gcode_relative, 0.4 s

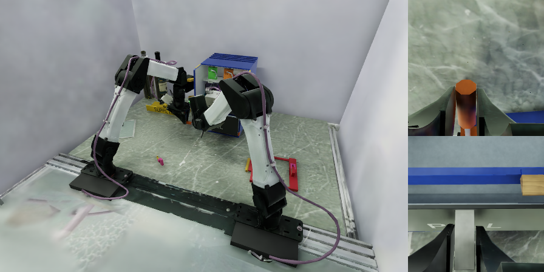R 396 -1 97, 96 -5 -28, -4 -100 1, 13. L 436 177 35, 9 16 -98, 100 -2 9, 14. Camera -447 -266 627, 77 29 -58, 35 -94 0

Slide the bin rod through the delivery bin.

T1 G91 G1 X-1.1 Y1.3 Z-0.4 A0.5 B0.2 C0.8 S9.7
T2 G91 G1 X-1.3 Y-12.2 Z-1.0 A-0.1 B0.2 C0.7 S0.0
